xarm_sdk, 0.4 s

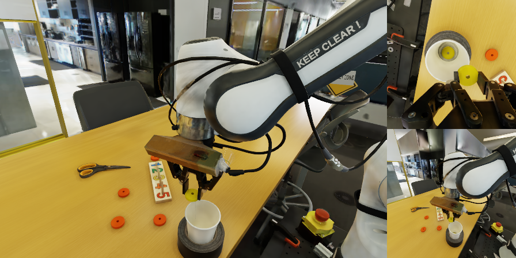R 363 160 153, 0 0 -100, 95 31 0, 37. Camera 112 459 516, 59 -68 -44, -74 -67 5
arm.set_servo_cartesian([363.1, 159.5, 152.7, -180.0, 0.0, 108.1])
arm.set_gripper_position(355)

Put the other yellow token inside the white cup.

arm.set_servo_cartesian([325.2, 160.3, 143.8, -180.2, -0.1, 111.7])
arm.set_gripper_position(5)
